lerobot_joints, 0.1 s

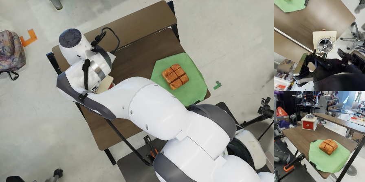R joints 24 41 -5 -81 4 124 -18, 687 261 224, 2 1 -100, -61 79 0, 87. Camera 279 238 1197, 25 -13 -96, -45 -89 0
{"j1.pos": 24.2, "j2.pos": 41.1, "j3.pos": -4.7, "j4.pos": -80.9, "j5.pos": 3.7, "j6.pos": 123.6, "j7.pos": -18.3, "grip.pos": 100}

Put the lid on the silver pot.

{"j1.pos": 24.5, "j2.pos": 37.7, "j3.pos": -5.0, "j4.pos": -84.1, "j5.pos": 3.3, "j6.pos": 121.8, "j7.pos": -18.2, "grip.pos": 100}
